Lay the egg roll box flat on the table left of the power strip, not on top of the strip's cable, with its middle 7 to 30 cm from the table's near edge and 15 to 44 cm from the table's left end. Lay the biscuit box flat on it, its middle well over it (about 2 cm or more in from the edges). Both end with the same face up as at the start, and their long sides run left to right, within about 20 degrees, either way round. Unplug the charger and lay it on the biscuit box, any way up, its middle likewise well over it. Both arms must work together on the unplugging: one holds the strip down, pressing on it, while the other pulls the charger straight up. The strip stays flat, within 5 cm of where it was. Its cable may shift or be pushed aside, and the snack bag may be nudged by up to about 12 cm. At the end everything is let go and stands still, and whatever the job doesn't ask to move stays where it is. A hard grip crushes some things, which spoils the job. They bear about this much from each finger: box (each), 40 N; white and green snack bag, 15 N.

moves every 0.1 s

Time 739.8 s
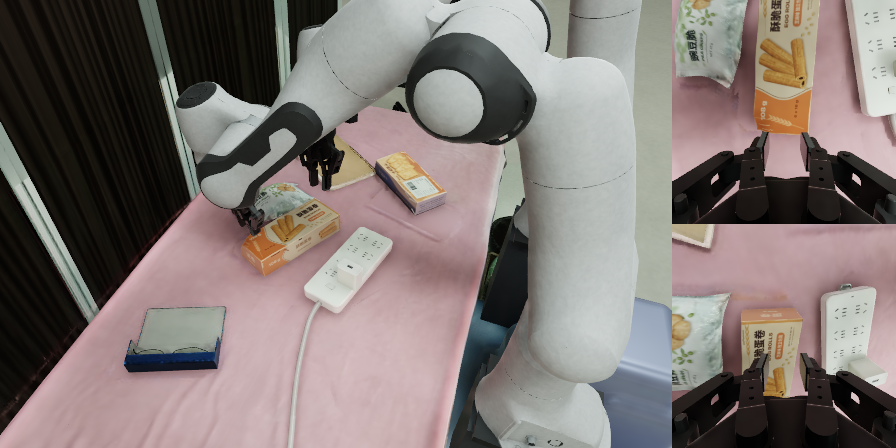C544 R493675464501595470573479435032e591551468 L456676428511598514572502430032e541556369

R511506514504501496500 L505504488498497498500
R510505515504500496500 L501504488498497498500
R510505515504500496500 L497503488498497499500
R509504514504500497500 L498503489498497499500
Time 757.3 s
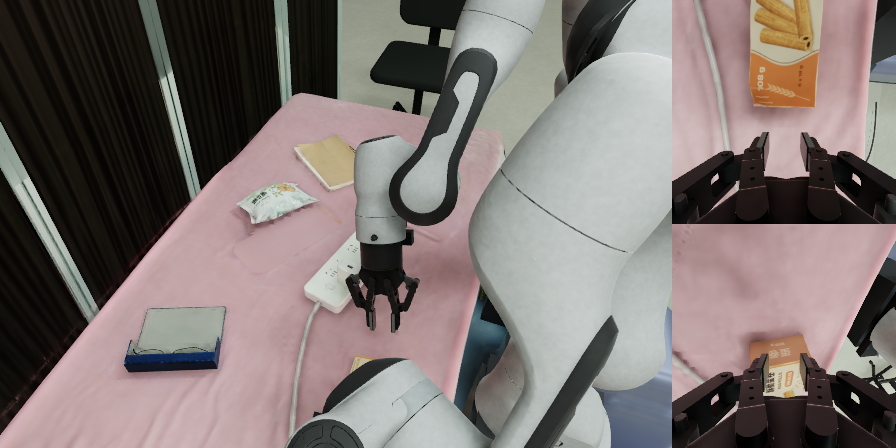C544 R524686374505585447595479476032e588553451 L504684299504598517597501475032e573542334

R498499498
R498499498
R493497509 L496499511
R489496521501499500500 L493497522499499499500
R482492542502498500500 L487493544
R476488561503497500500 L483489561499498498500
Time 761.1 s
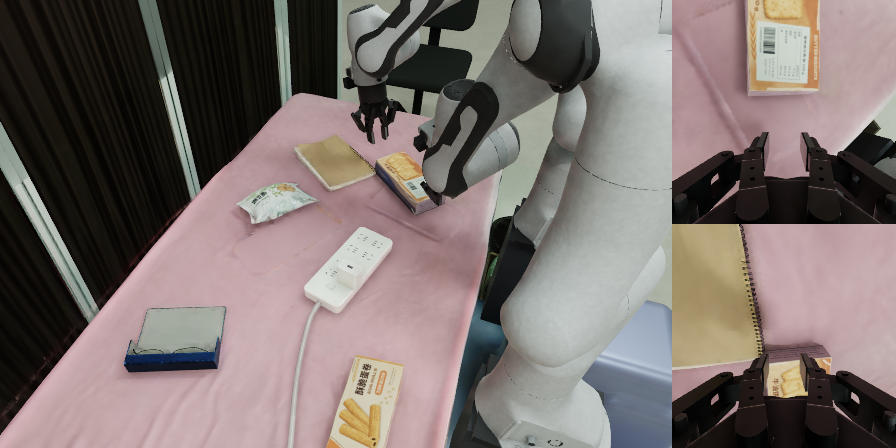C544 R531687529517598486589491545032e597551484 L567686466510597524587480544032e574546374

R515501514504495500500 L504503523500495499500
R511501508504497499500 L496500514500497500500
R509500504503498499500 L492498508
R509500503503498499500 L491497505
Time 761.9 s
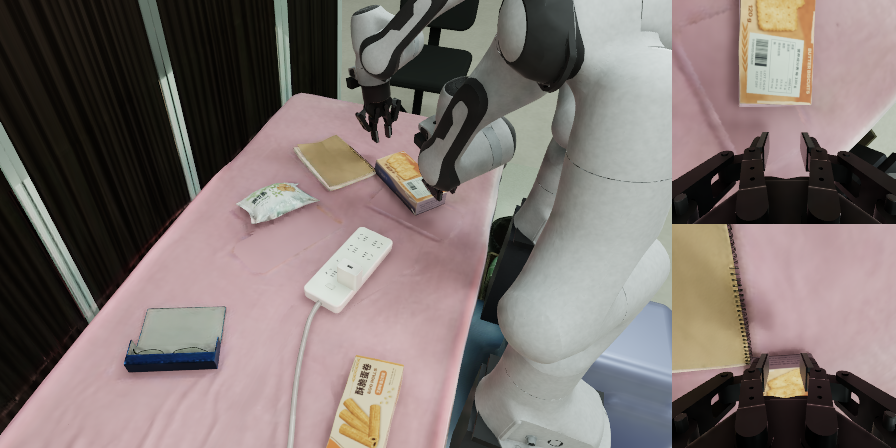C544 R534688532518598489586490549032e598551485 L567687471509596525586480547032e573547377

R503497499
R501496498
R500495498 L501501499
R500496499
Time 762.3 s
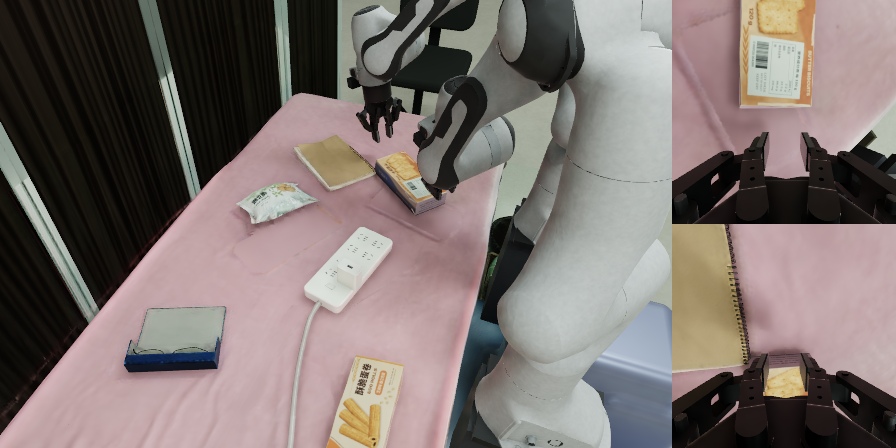C544 R534687532518598490587489549032e599550485 L567686471509596525586480547032e573547377

R500498500
hold
hold
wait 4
R501516499 L499515502
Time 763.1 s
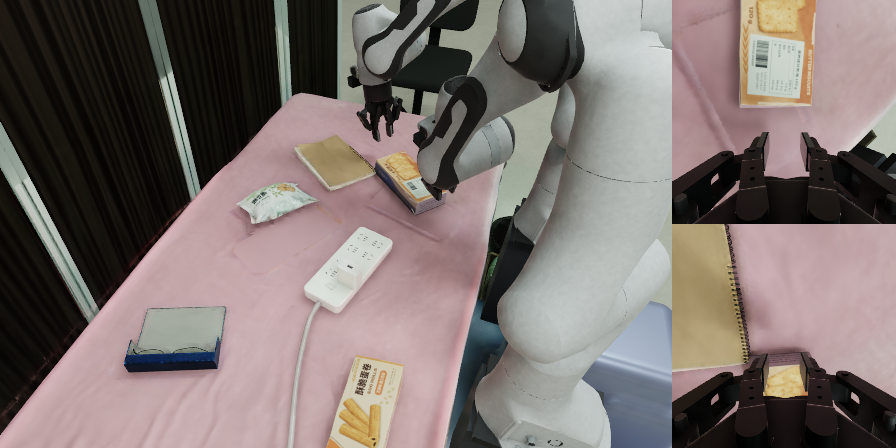C544 R535687532518598490587489548032e599550484 L567687471509597524586480547032e572548378

R502531497 L498530504
R503542496 L497543507
R503549495 L498552510
R501538497 L499541510
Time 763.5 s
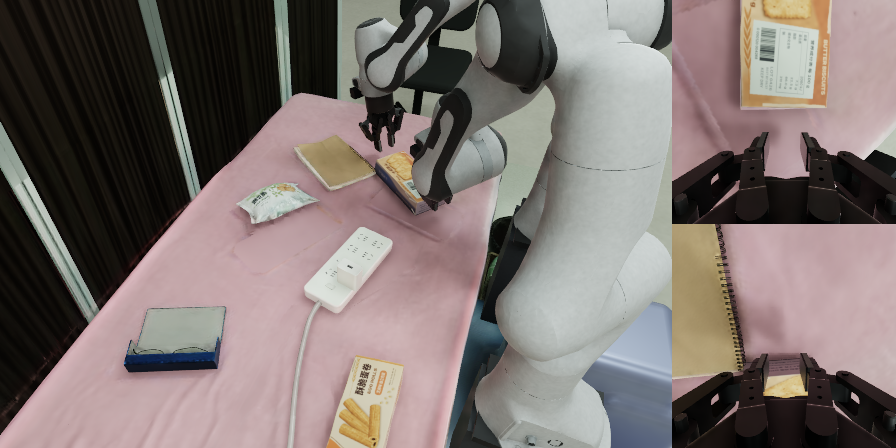C544 R537696530518598490587489548032e596552487 L566697471509597523586481547032e568552385

R499525499 L500526509
R497511502 L500510508
R495503503 L499498507
R495500504 L499493505503500501500
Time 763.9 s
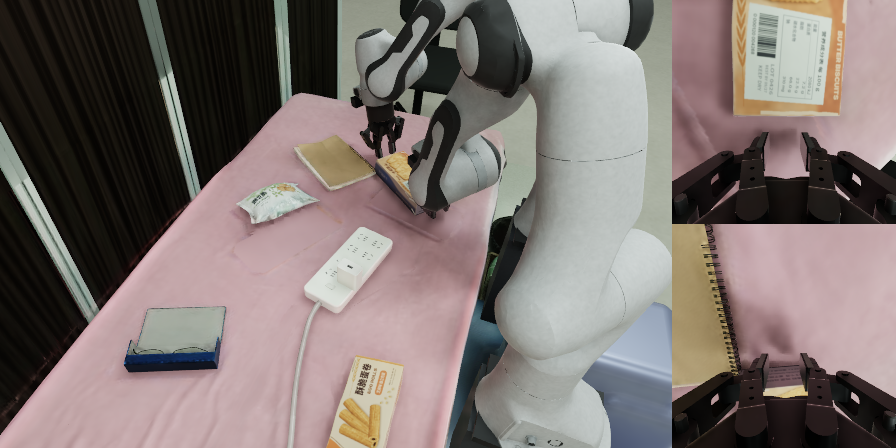C544 R537700529518598489587489548032e594554489 L566703473510597523586480548032e565556391

R495500503 L499494502
R495500503 L500496499
R496500503 L501497497
R497501502 L501497496
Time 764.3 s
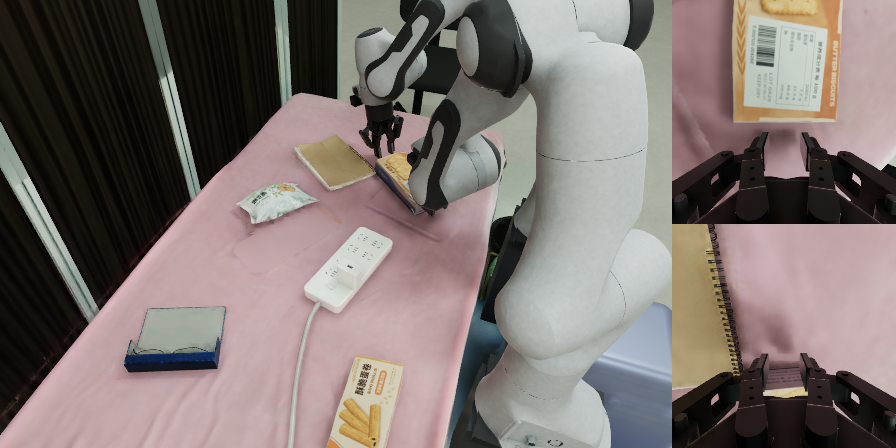C544 R536700530517598490587490548032e594554489 L566702474509596525586479547032e565556391

R500502497 L499497500
R504502491 L497498505
R507502486 L494499509
R509502482 L492500513
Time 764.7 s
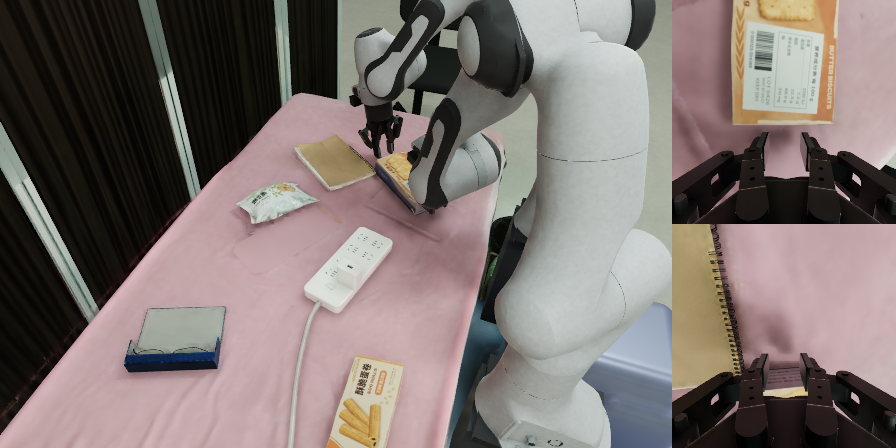C544 R536700529518598490587489548032e594554488 L566701475509596526586479547032e566556390

R512502479 L490501516
R513501478 L489503517
R512498482 L491504514
R512495484 L493504512
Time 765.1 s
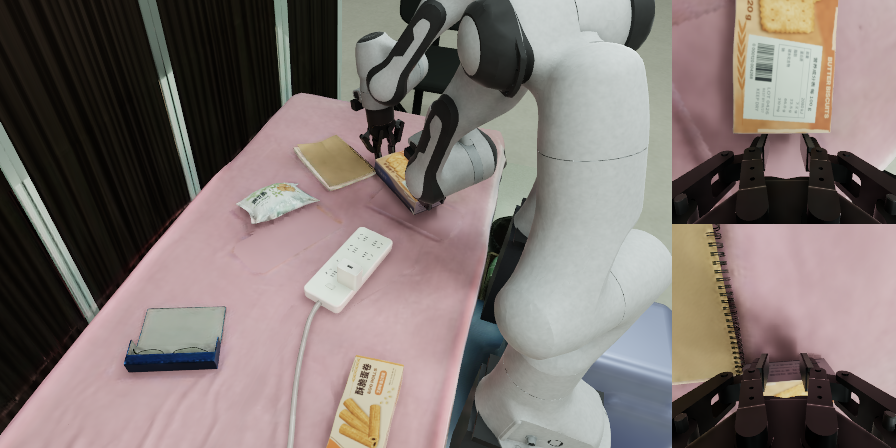C544 R537701527517598490587489548032e594554488 L564700477509596525586480547032e565556391

R512492484 L493501513
R512488484 L493498514
R512482484 L493488514
R512478483 L492479514
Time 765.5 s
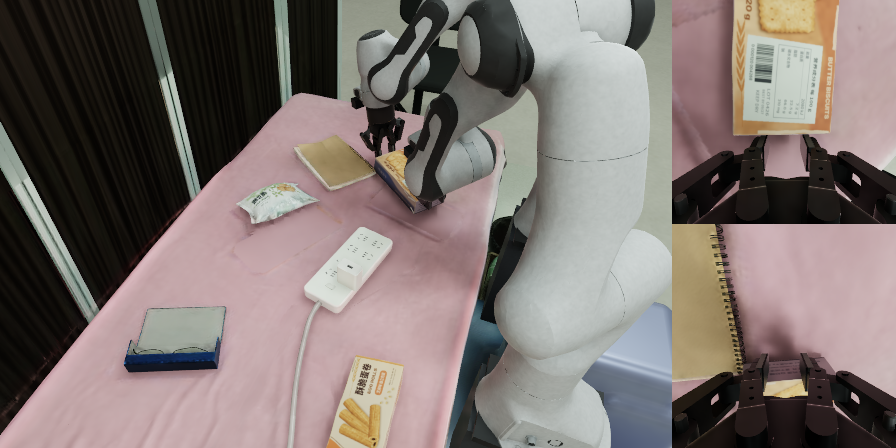C544 R537699527516598491587490548032e595553486 L564700478510597524586479547032e566555390

R512460481499502499500 L489459510500502500500
R512444478498503498500 L487442505501503500500
R510435471498507498500 L479431496501506500500
R507431465498510498500 L471427487502509500500
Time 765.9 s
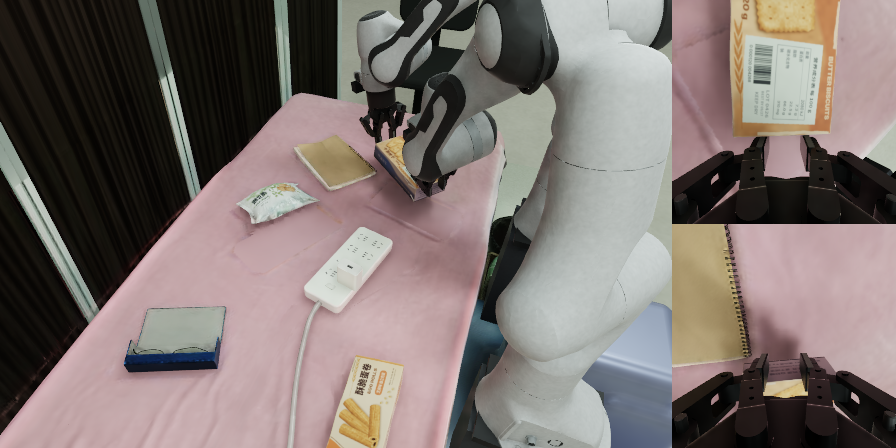C544 R536686527516598492589489545032e602548481 L562687477511597522587480544032e569550382

R508451465497508499500 L474446488503507501500
R509473466496505499500 L481466492503505501500
R510493472494503499500 L492485496503502500500
R511505478493502498500 L500496498503501499500
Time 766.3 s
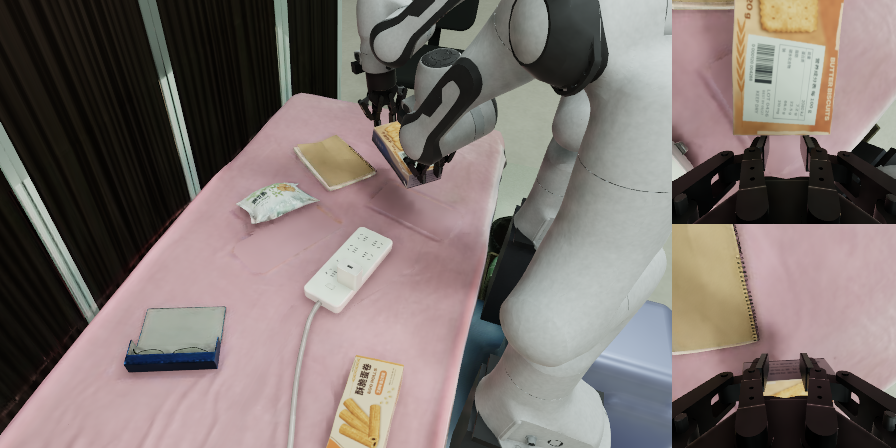C544 R535674525516599494590488541032e608545475 L557676473511597522590481540032e574545372

R510508482493502498500 L501500498
R508506484494502499500
R506505485494502499500 L497497501
R506504485494502500500 L496496502
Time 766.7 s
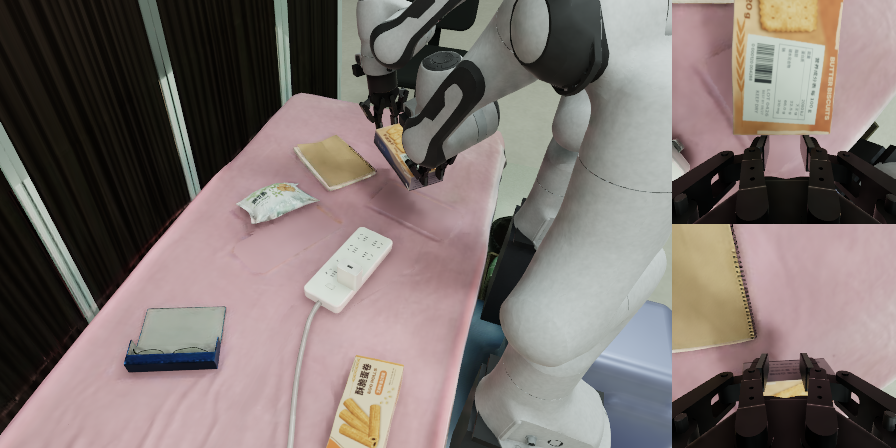C544 R536675524517598493590487541032e608545476 L558677472511597522590481540032e574545371

R506503485495502500500 L496496503
R505503485495502500500 L496496503
R505503485495502500500 L496496503
R506503486495502500500 L496496503
R506503488496501500500 L496496504
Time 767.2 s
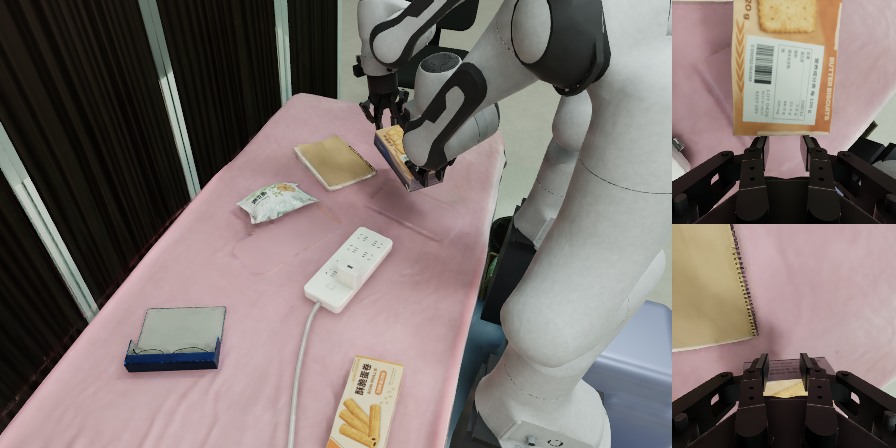C544 R536676523516598491591489539032e608545476 L558677471512597522590480539032e574545371

R506502490497499499500 L497496506
R505501490497499499500 L497496507
R504501491 L497496508
R504501491 L497496508
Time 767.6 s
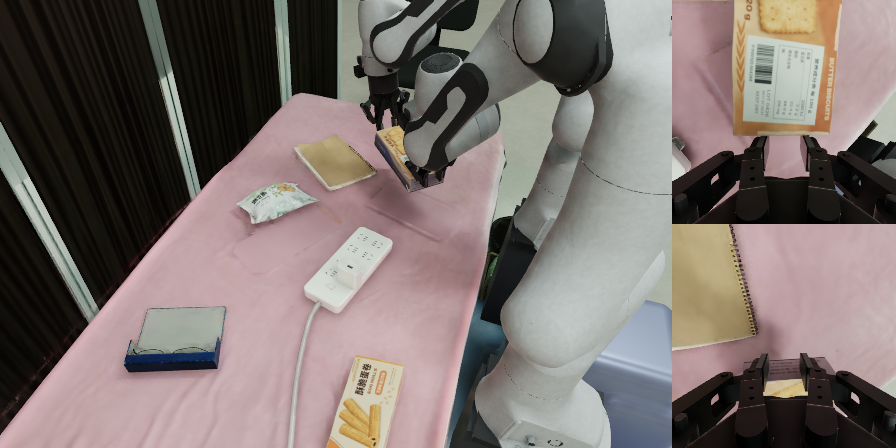C544 R536676522516598490592489539032e608545476 L558677471512597522590480539032e574545370

R504501491 L497496508
R504501491 L497496508
R504501491 L497496508
R504501491 L497496508
R504501492 L496496508
R504501492 L496497508
R504501492 L496497508
R504501491 L497497508
R501499479497500499500 L488495503502501500500
R499497466497502499500 L479493498502503500500
R494494456496505499500 L471490487502505500500
R491492448496507498500 L466486479502505500500
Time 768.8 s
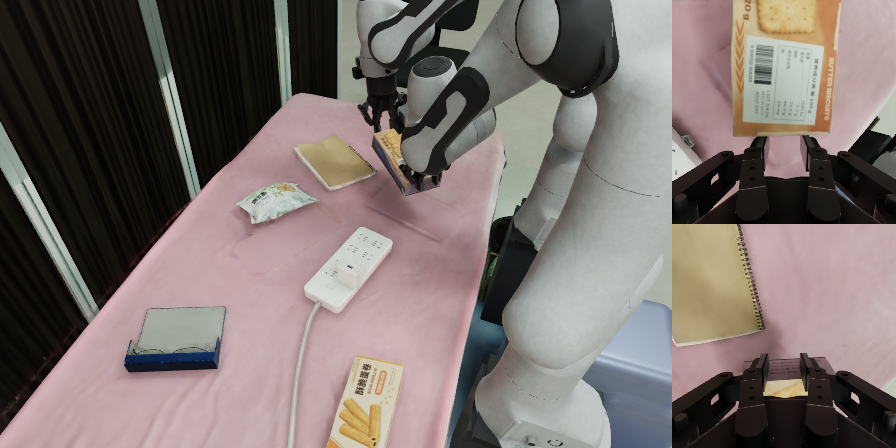C544 R534676518515598488593491536032e608545475 L554677466514597521591479535032e575544369

R490490444496508497500 L464483475502506501500
R494490451496506497500 L471482483502504501500
R495491451496506497500 L472482483503505501500
R495491450496507497500 L472484484503505501500
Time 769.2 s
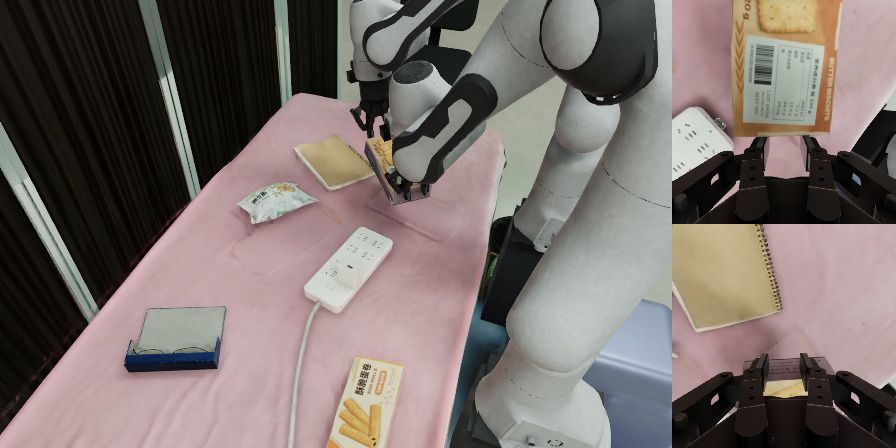C544 R529674509514598485595491530032e608544473 L546675455515597520593479529032e577542363

R493492447496508497500 L468485480504506501500
R495493452496506497500 L473487486503505501500
R494494450496506497500 L473487485503505501500
R493495449495507497500 L473487485503505500500
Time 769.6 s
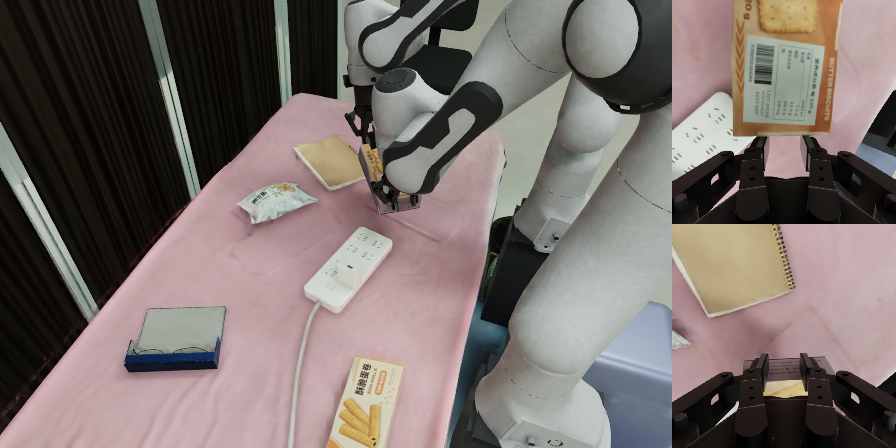C544 R526673500513597482597491524032e608544471 L539674445516597519595480523032e579541358

R491495446495508497500 L470488482503506500500
R493495452496506497500 L475488488503504500500
R491495450496506497500 L474489487503504500500
R489496448496506497500 L474489486503505500500
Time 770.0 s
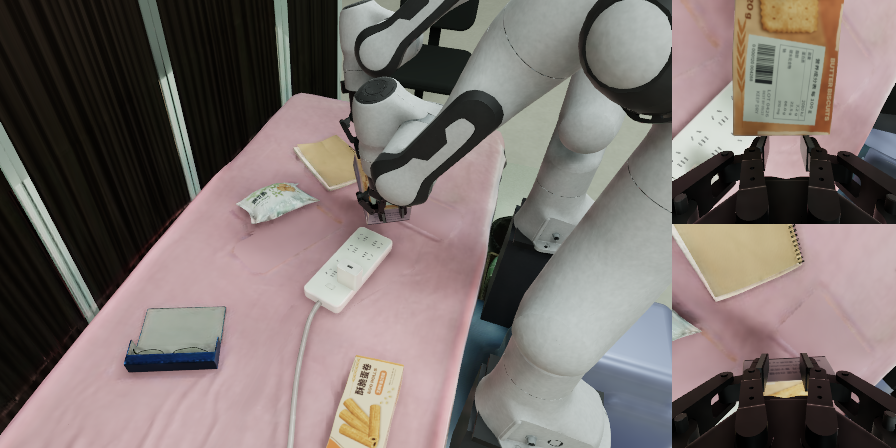C544 R523673491513597479598491517032e607544470 L531674435518597518596479517032e580541355

R487495445495507497500 L470489482503506500500
R488496450496505498500 L474489488502505500500
R486496448495505498500 L473488487502505501500
R485497446495506498500 L472489485501506501500
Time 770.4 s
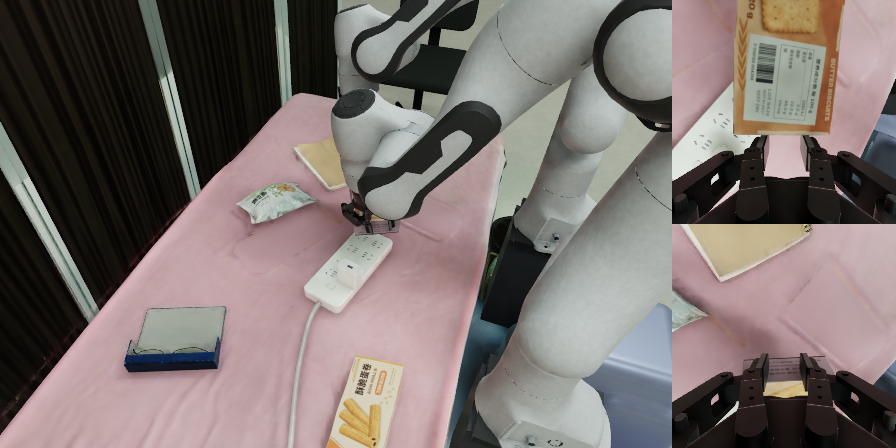C544 R519672482512596475599491510032e607544468 L524674426520596518597478510032e580540352

R482497442495506498500 L470489481501507501500
R484498448496505498500 L474489487501505501500
R483499446496505499500 L474490485501505501500
R482500444495505499500 L475490484500506501500
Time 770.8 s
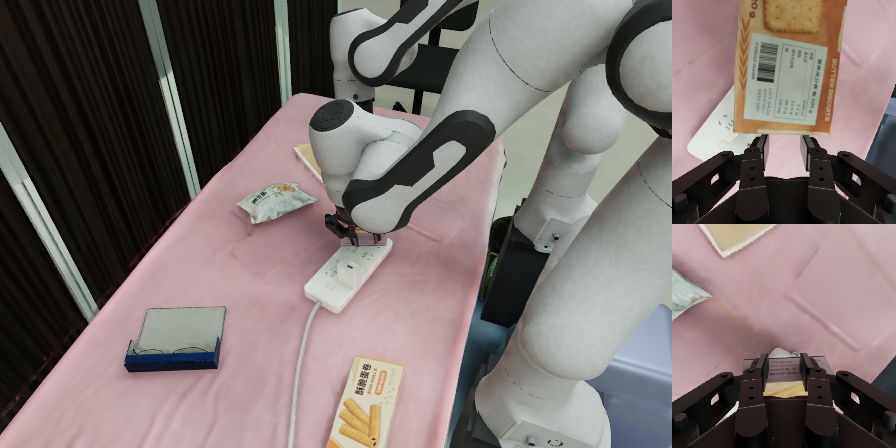C544 R516671473510596473599490503032e606544467 L516673416520596518598479504032e580540350

R481501439495506499500 L473490480500507501500
R482502446495504499500 L478490486500506500500
R482502443495504499500 L479490484500506500500
R482501441495505500500 L480491482500506499500
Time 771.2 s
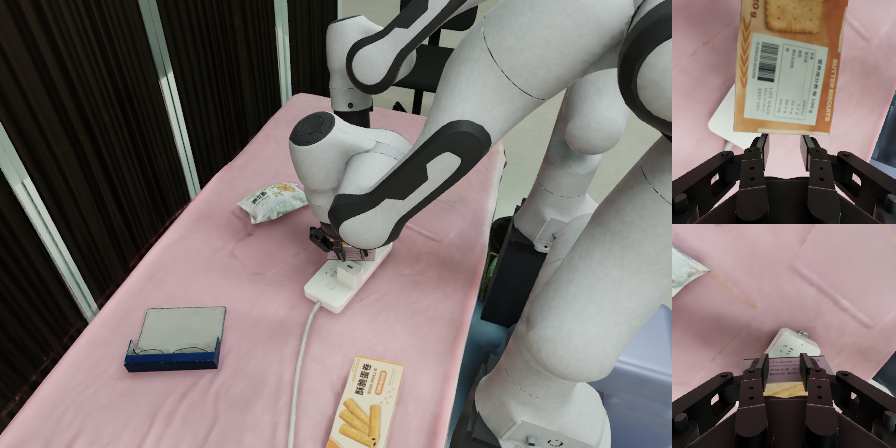C544 R514671462509595469599489496032e605544465 L510673405520597517598480498032e579540349

R480501437495505500500 L478491478500507499500
R482500443496504500500 L482491484499506499500
R483500441496504500500 L484492482499506498500
R484500439495505501500 L486492480499506498500
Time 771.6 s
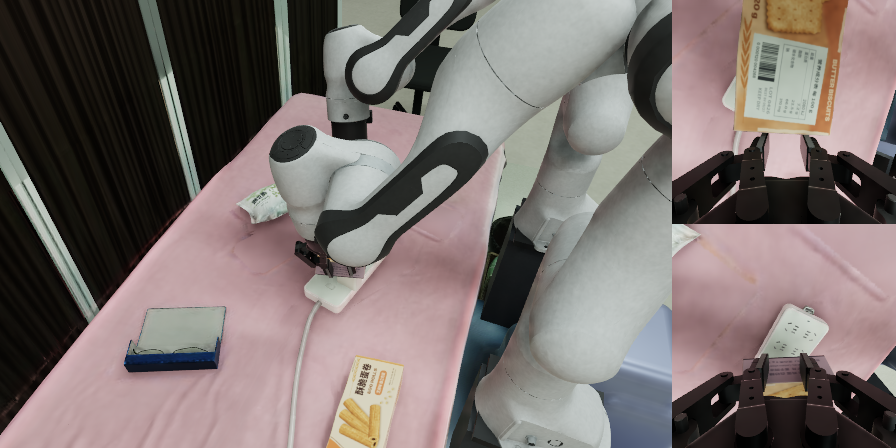C544 R511672451507594466599489491032e604545464 L504673395520597516598481492032e579540347

R483500434495505501500 L485493475499507498500
R485500441496504501500 L489493482499505498500
R487500439496504501500 L491494480499505497500
R488500437496504501500 L493495477499506497500
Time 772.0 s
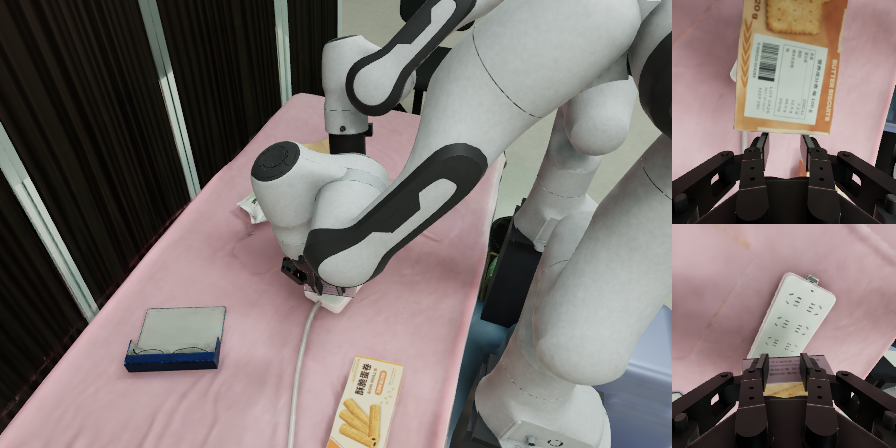C544 R510672439506593464598488485032e603545462 L499672383520597515598482488032e578540345

R488500432495504502500 L494496473499506497500
R489499440496503502500 L497496480499505497500
R491499438496503502500 L499497478499505496500
R493499437496504502500 L501497477499505496500
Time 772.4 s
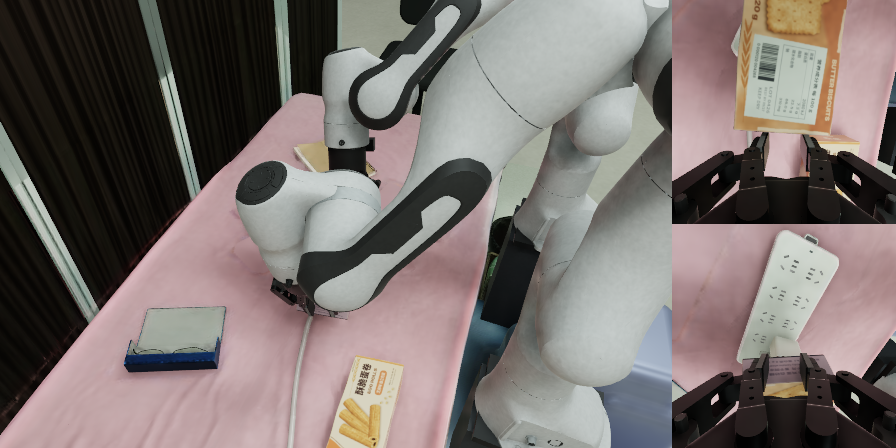C544 R509673427504592461598488481032e602545460 L496672372520597515597483483032e578540344

R494499432496504503500 L502497472499506496500
R494498440496503503500 L504497479499505496500
R495498438496503503500 L507498477499504495500
R496498437496503503500 L509498476499504495500
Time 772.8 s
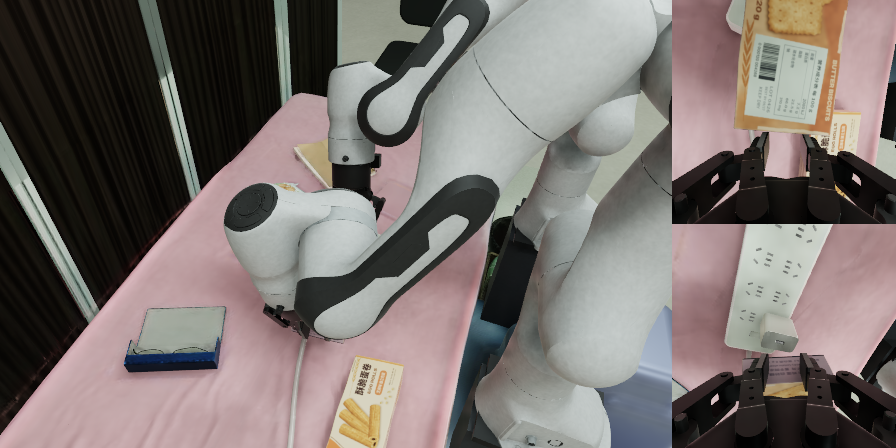C544 R510674415502591459597488478032e601546458 L495672360519597514596484479032e578540342

R496498433496503503500 L510499471499504495500
R495497440497502503500 L511499478499504495500
R496497439496502503500 L514499477499503495500
R497497438496502503500 L517500475499504495500
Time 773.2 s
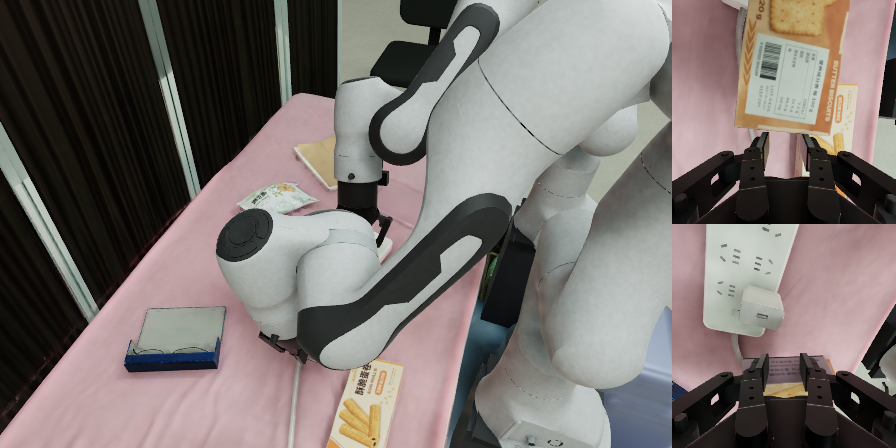C544 R513675403501590457596487475032e600546455 L494673348519597513596484477032e578540341

R499497434495502503500 L519500471499504494500
R497496442496502503500 L520500478499503494500
R498496441496502504500 L522501477499502494500
R498495440496502504500 L523502475499503494500
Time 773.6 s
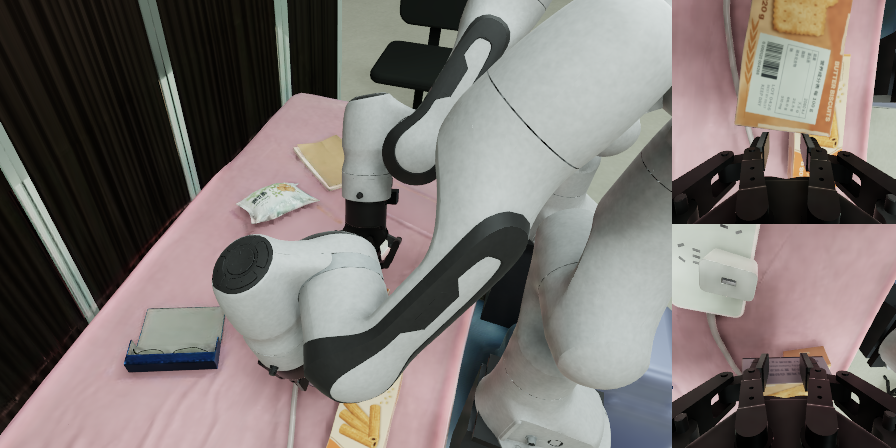C544 R516676391500589455595487473032e599547453 L495673337519597511596484475032e579540339

R499495436496502504500 L525503471500503494500
R497494443496502504500 L525503478500503494500
R497495442496502504500 L526504475500502494500
R495495441495502505500 L527506474500503494500
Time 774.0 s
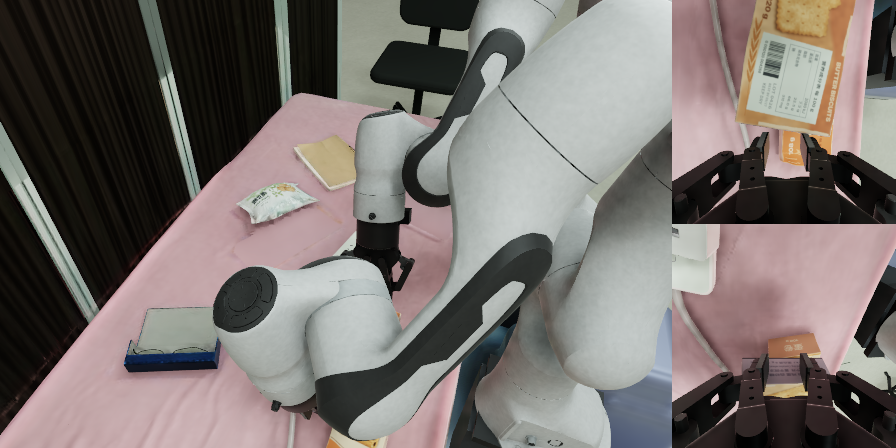C544 R521678379499589454595487472032e597548450 L498673326519598511595485473032e579541338

R495495438495503505500 L528507471500503494500
R492495444495502505500 L527507476500502493500
R489500451495502504500 L525514482500502493500
R485504458495502504500 L523519488500502493500
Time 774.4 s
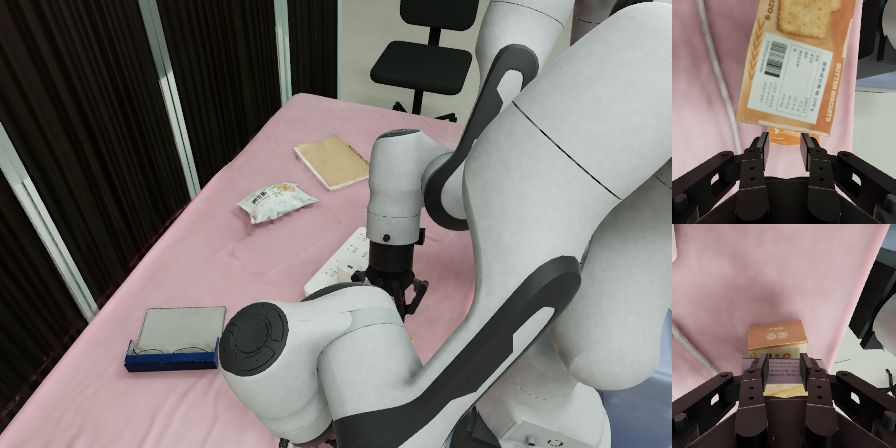C544 R525680369498589454595488472032e595550447 L501674316519598511595485472032e580541337

R482507463495502504500 L521524493499502493500
R481507465495502504500 L519527494499502493500
R481504467495502504500 L519527495499502493500
R481501468495502504500 L518525496499502493500
